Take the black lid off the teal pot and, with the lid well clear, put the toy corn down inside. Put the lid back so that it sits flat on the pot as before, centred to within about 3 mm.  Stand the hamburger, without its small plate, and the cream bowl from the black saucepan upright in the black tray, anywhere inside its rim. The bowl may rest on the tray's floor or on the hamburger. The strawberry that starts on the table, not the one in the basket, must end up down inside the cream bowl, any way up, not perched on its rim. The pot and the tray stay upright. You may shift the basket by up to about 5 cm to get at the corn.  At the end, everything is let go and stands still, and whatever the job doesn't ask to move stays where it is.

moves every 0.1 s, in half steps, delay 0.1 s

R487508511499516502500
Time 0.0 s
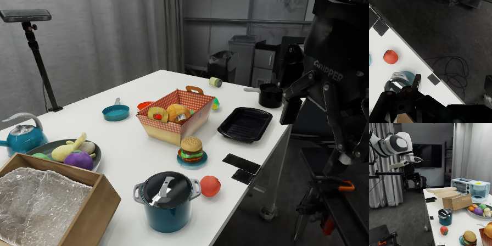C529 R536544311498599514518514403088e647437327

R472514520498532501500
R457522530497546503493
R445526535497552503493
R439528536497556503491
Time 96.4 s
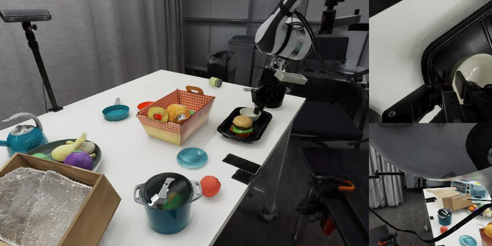C529 R571607460475596487414472457023e615462391

R499490502
R498488506
R498488506
R499488504
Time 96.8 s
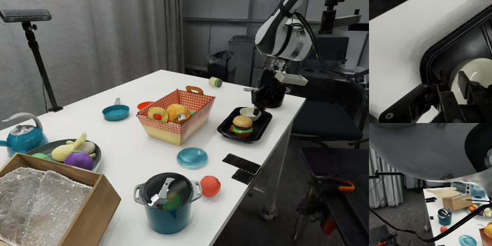C529 R571607460475596487414472457022e615462391

R499490504
R499494502
hold
hold
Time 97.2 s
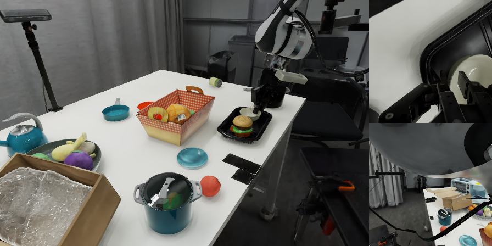C529 R571606461475596488414472456022e616461391

hold
hold
hold
hold
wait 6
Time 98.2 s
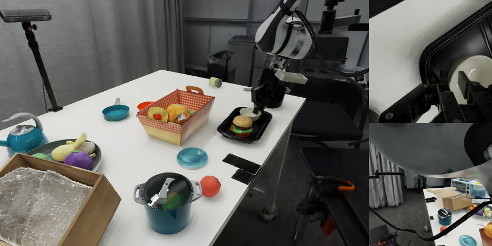C529 R571606460475596487414472457022e616461390

hold
R509472504
R514446508
R501418488501508498505
R486400467502516494505
R469416438502522492509
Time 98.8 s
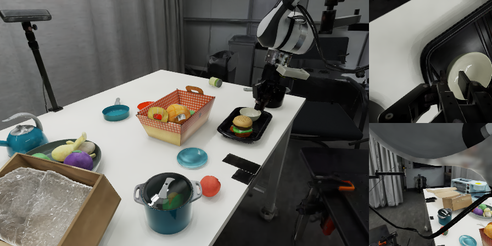C529 R571599461475596488413472459027e616457386

R459438413501522490505
R457460402501522490500
R461476405503524490506
R463486412507524489506
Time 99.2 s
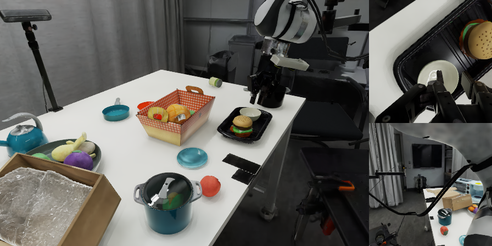C529 R563591448478597487409475468033e614450377

R465492419507524489500
R465494419506524491504
R463494420508524492500
R464492424508524492500
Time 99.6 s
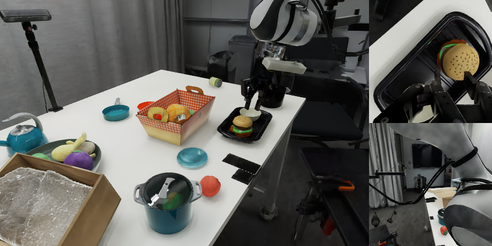C529 R556591435481598489405479478042e611447369

R460492423508524492506
R458492423508524492505
R461492426508522492505
R461492426509522490505
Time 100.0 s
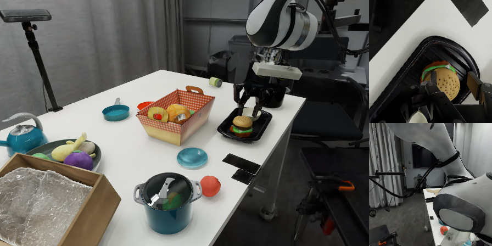C529 R548591423483598491402483489047e609445363

R461492426509522490505
R461492428510520492500
R459492427510520492505
R457494427510520492505
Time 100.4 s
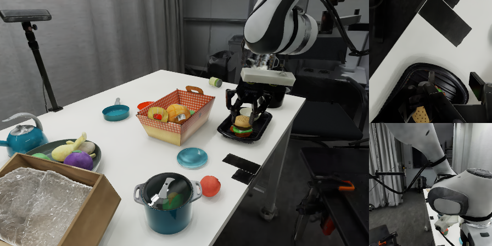C529 R542591411488599493401488499053e607443358

R457494429510520494505
R457494429510520494505
R457494429508522494505
R456494431508522494505
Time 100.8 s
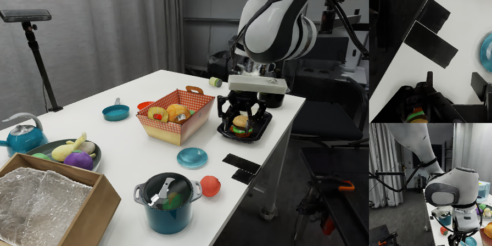C529 R534591398492600495401492509063e605443354

R454492430507520496506
R455494428507520496505
R454494430507520496500
R453494428508520494505
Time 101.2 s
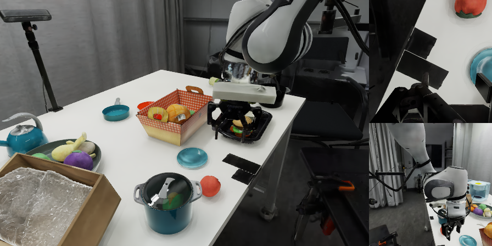C529 R527591386495600496402496519068e602443350

R451496427506520493505
R450496431506520493505
R462496457505514495500
R464500464503512495500
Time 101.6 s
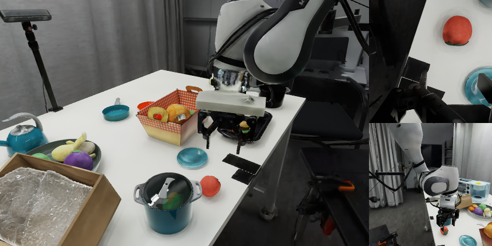C529 R521590374497600498404498528074e600443347

R468504471503512495500
R466508471503512495500
R469508475503508495500
R471512478503508497506
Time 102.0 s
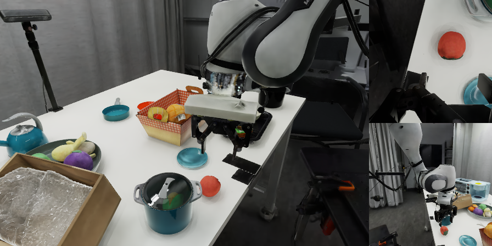C529 R518590368499600498406499534074e599443346

R473512483503506497506
R476512488503506497505
R478512488503504497500
R478512490503504497500
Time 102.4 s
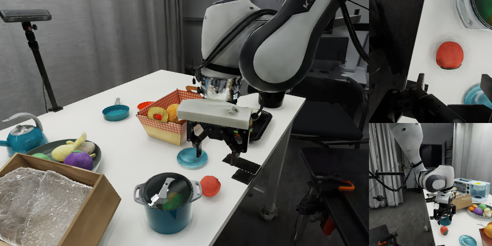C529 R516591365499600498407500537080e597444345

R478512490505504497500
R478512488505504497500
R481510493
R484508498
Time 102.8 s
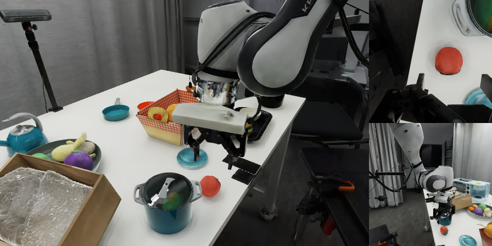C529 R515592363500600498408501539080e596445345

R487506503
R488504505
R488504505
R489504501
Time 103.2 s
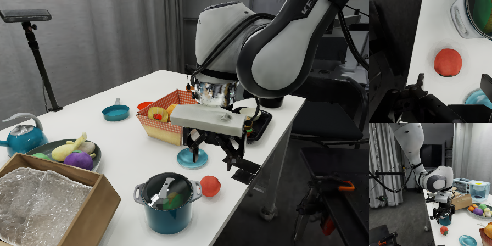C529 R514593363501600499408501539080e595445345

R492504500
R496502499
hold
hold
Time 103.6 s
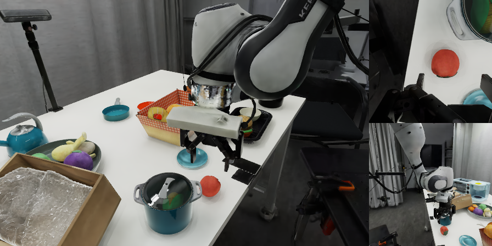C529 R513593363501600500408501539080e593446345

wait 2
R500520500
R498540499
R498558499
R494564500
R489562501
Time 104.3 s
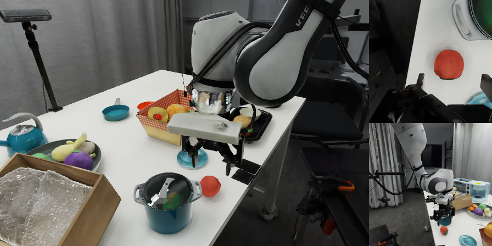C529 R514599363503600500408503539080e590448346

R487548501
R487538501
R487530501
R487526501
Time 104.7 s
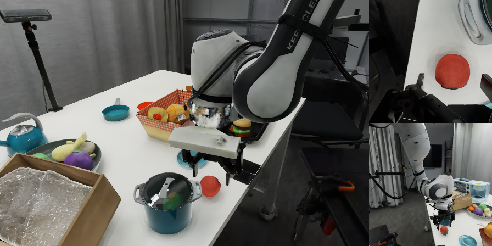C529 R514605363504600500408504539080e586451348

R489524501
R490522499
R492522500
R494522500
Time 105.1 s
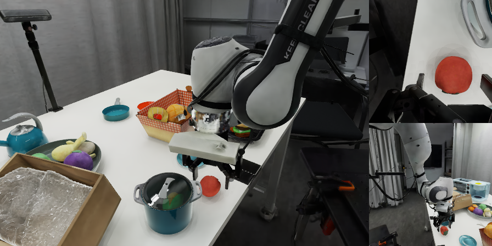C529 R514608363504600500408504539080e584453349

R494516500
R492510500
R492506500
R490504499
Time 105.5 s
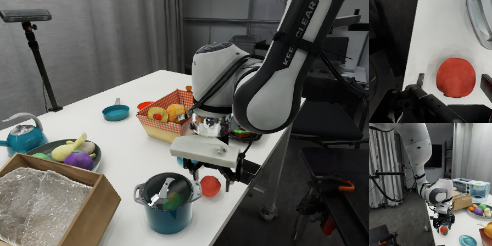C529 R515610363504600500408504539080e582454349

R492502500
R491502502
R496504501501500504460
R500504500499500502460
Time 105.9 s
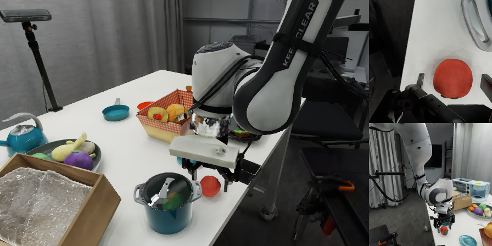C529 R513610363502600500408502539078e582454349

R502502499500500500460
R502500499500500500460
R502498499500500500460
R502498499500500500460
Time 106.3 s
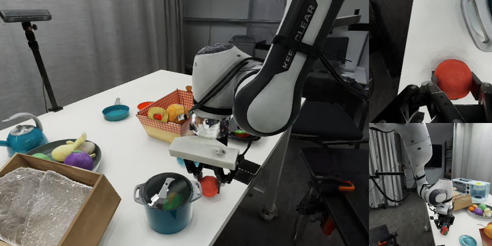C529 R513610363501600500408501539043e582454349

R502498499500500500460
R502498499500500500460
R502498499500500500460
hold
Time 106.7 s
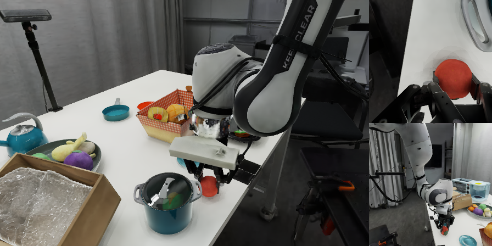C529 R514610363501600500408501539043e583454349

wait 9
R501468502
R501442502
R514416526
R529400549
R544410569
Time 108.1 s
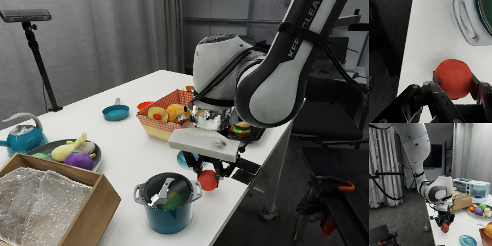C529 R513602366500600502408499540043e588450348

R552426580
R555442581495498497490
R544464555495498497490
R540472552495498497490
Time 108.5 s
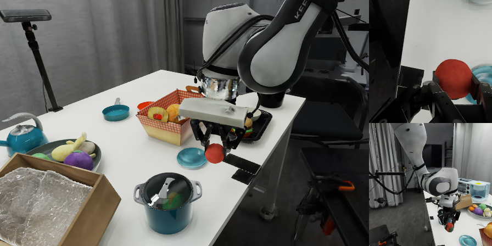C529 R520592379500600503409499540043e597445348

R539476556495496497490
R542474567493496496490
R546472578493496496490
R547472582494498498490
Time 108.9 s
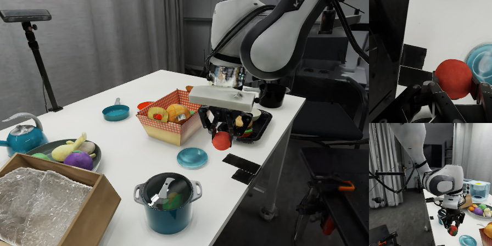C529 R525589388501600502408500540043e601443349

R545472580494498498490
R544476578494498498490
R544478578492496498490
R540480577492496498490
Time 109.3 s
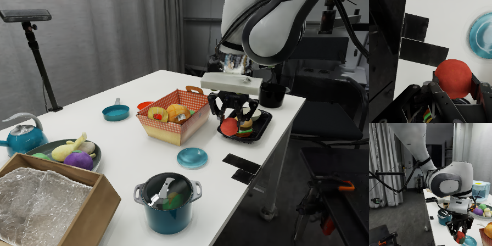C529 R533586401501600503409499541043e604442351

R537480580492496498490
R534482583494496498490
R532484583494496498490
R532488585492496500490
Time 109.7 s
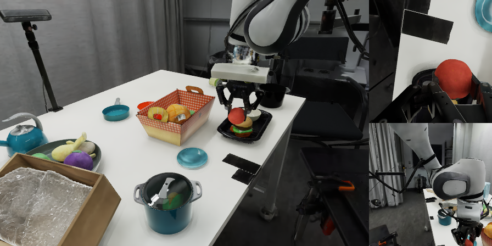C529 R540584413501600503408500540043e607442353

R533492587492498500490
R531496587492498500490
R531502589492496498490
R528506590492496498490
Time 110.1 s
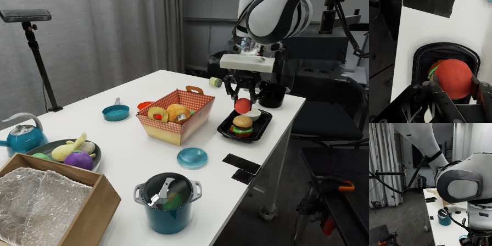C529 R547581426501600503409499541043e608442356

R526510590492496498490
R528514592492496500490
R527518594492496500490
R528520592492496500490
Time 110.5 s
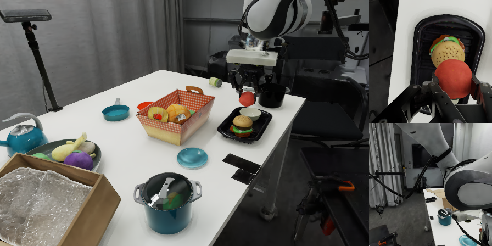C529 R553581438501600503409500541043e607444360

R528528592492496500490
R526536591492496500490
R524540589492496500490
R520556582492496500490
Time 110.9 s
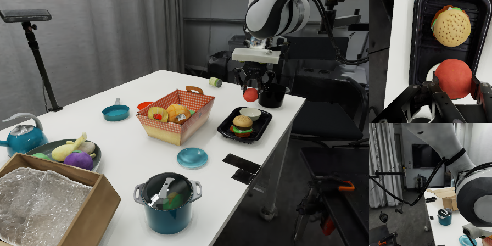C529 R560584450501600503409500541043e605447367

R514564572492496500490
R505558553492496500490
R497560536493496502490
R491560527493496502490
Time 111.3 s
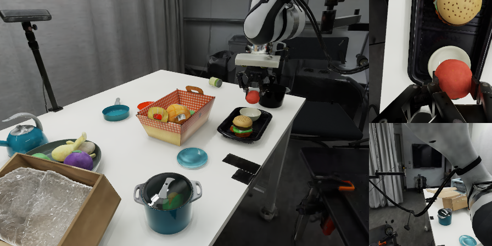C529 R564591458503600502409502541043e603452373

R489556520495496503490
R487546519497496505490
R487542517498496506490
R486538515498496506490
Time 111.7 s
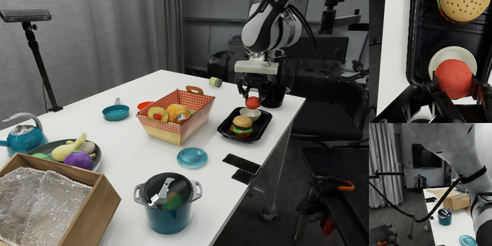C529 R564596458504600501409503541043e601455376

R486536513498496506490
R486536513497496505490
R487532511497496505490
R487532511497498505490
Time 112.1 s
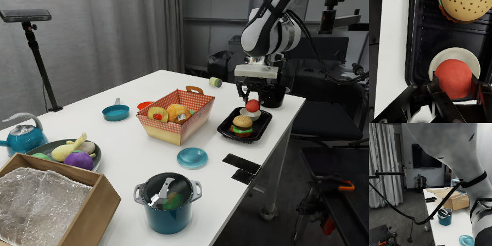C529 R564599458504600501409503540043e600456377

R487532511498498506490
R487530511498498506490
R485526511498496506490
R485520511497496505490
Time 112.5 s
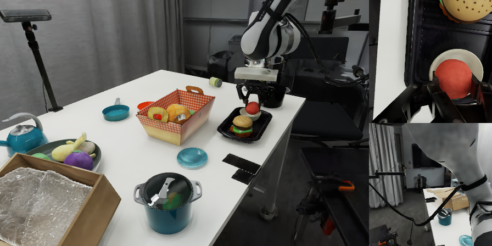C529 R565601458504600501409503540043e599457378

R485518511497496505490
R487516511497498505490
R487516511497498505490
R489514512498498506490
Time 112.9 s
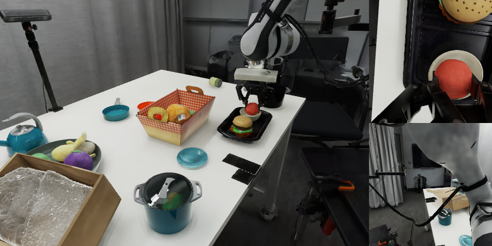C529 R564602458503600500408502540043e599458379

R492512508499498504515
R495506505499498502515
R497502503500500500515
R498498499500500500509
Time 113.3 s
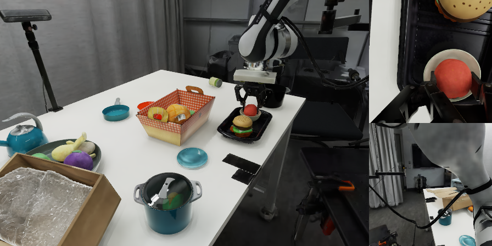C529 R563604459501600500408501539058e598459381

hold
R501496496
R501498496
R501498496
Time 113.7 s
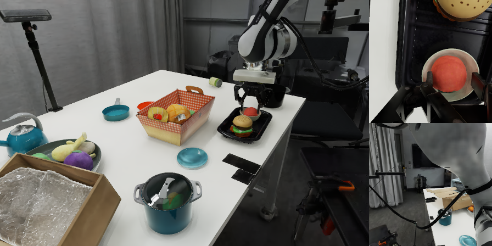C529 R563604459501600500408501539058e598459381

R501498496
R501498496
R501498496
R501498496
R501498496
R501498496
R501498496
R501498496
R501498496
R501498496
R503498497
R503498497
R503496497
R501496498
hold
R501470498
R502446499
R502404499500500500516
R505370497498500499516
